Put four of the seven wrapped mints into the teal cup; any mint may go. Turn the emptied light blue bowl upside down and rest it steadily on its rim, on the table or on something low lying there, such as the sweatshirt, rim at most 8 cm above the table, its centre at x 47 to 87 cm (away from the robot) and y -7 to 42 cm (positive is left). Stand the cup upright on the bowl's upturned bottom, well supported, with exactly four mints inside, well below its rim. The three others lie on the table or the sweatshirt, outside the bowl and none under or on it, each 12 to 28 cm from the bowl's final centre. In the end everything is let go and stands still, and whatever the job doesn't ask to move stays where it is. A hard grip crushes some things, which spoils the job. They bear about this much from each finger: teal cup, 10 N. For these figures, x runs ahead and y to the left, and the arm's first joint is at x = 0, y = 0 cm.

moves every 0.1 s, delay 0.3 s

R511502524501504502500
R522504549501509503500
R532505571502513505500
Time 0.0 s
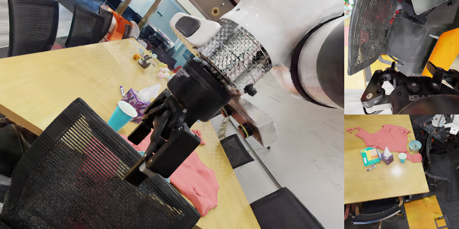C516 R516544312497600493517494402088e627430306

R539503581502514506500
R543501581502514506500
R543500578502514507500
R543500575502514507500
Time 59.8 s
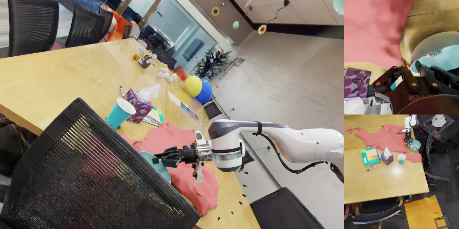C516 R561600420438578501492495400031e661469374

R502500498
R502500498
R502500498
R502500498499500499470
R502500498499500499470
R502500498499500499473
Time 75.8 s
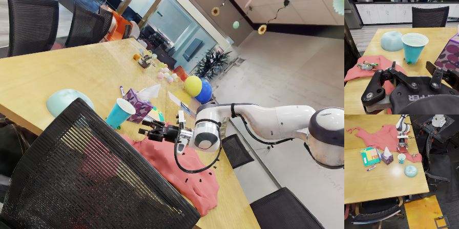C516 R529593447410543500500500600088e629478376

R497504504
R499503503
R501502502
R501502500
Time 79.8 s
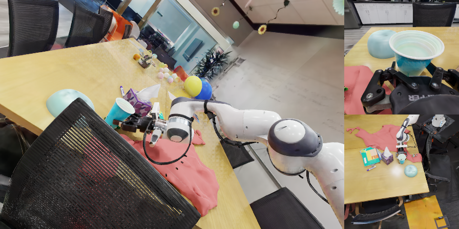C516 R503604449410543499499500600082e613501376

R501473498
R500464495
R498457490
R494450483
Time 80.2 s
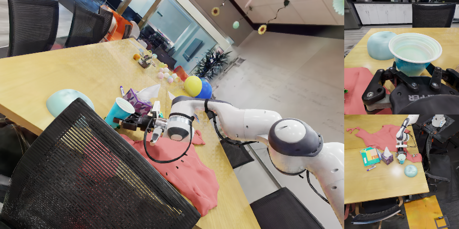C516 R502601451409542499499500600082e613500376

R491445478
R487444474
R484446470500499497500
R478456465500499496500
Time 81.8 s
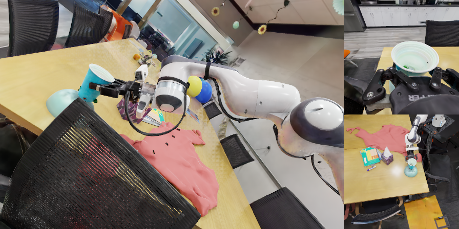C516 R467577423410544496496500600082e599487364

R500498503
hold
hold
hold
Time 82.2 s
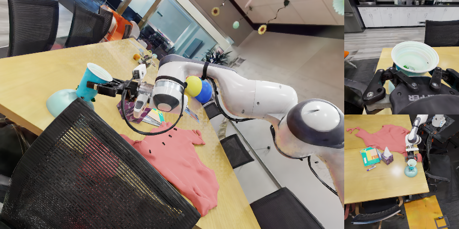C516 R466576425410543498499501600082e599488364

hold
hold
hold
hold
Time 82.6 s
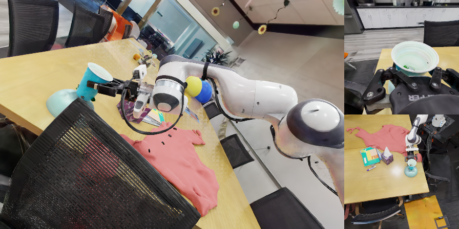C516 R466576425409542499499501600082e599488364

R495501499
R490501498
R490508498
R492516499
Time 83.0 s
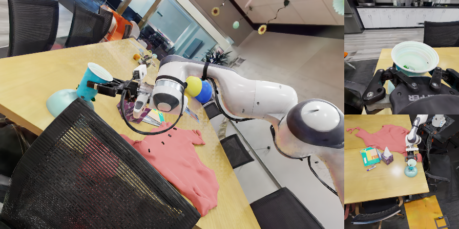C516 R466576425409542499499500600082e598488364

R495518501
R497517503
R497513504
R497509504
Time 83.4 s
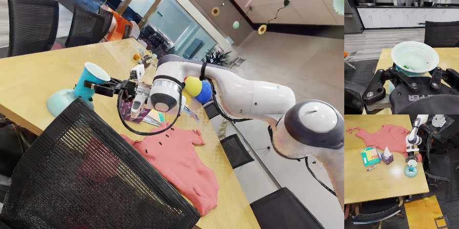C516 R464579424409542499499500600082e597490363

R496507502
R496508501
R497511501500499499506
R497515501500499499506
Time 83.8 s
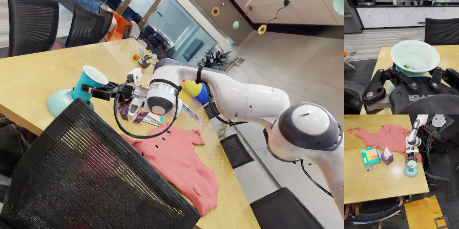C516 R465582424409542499499501600082e597493364

R498517501500499499505
R498518501
R502515501
R505511502
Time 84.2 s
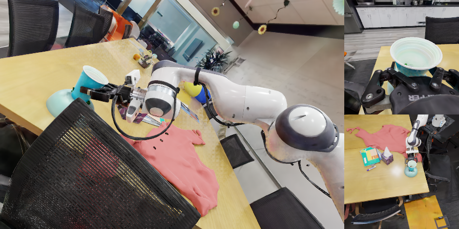C516 R464585424409542499500501600088e596495364

R512506502
R519502503
R533499502
R544496499
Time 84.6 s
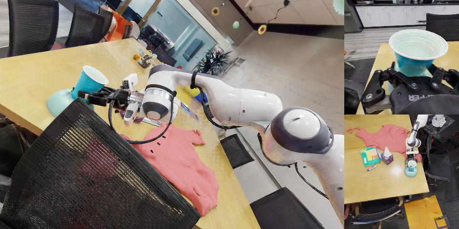C516 R465589424410543499500501600088e597497364

R553485496
R557474492499497500500
R559463489499497500500
R560456486499496500500
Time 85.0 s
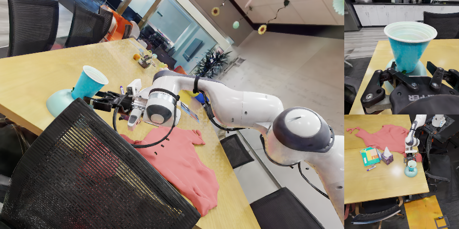C516 R474591428410543502502500600088e602494367

R546464483499496499500
R532476481498496499500
R519487480498496499500
R511494480498496499500
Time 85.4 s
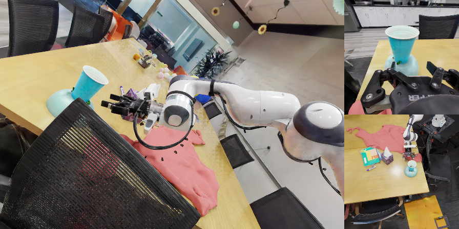C516 R488582430409542502502499600088e611483370

R508496483498497500500
R507495487
R507495492
R506495496
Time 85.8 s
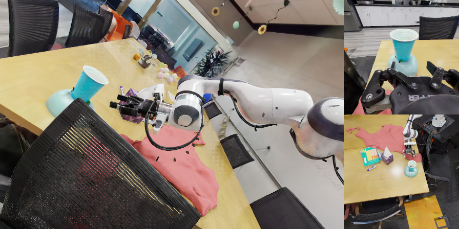C516 R491580427410543500500500600088e614477370

R504497499
R502499500
hold
R499502500
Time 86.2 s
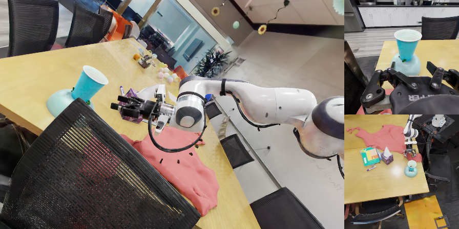C516 R493579425409542498499501600088e615475369

R498502501
R498501501
R498501501
R498501502
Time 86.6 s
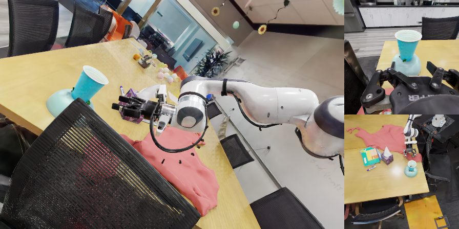C516 R493579424409542498498501600088e616475369

R498501501
R498501501
R498501501
R498501502
R498500502
R498500502
R498500502
R499501502
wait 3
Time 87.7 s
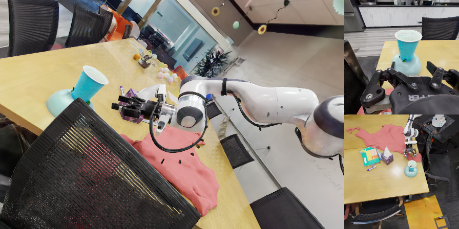C516 R493578425409542498498500600088e615475369

hold
hold
hold
hold
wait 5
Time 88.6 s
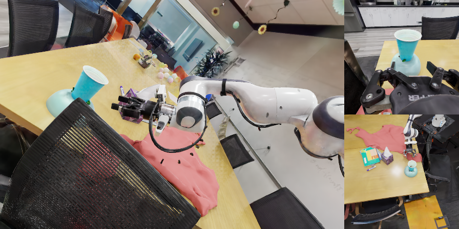C516 R493579425409542499499501600088e615475369

hold
hold
hold
hold
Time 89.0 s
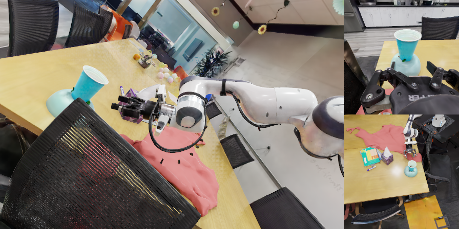C516 R492579425409542499499500600088e615475369

done
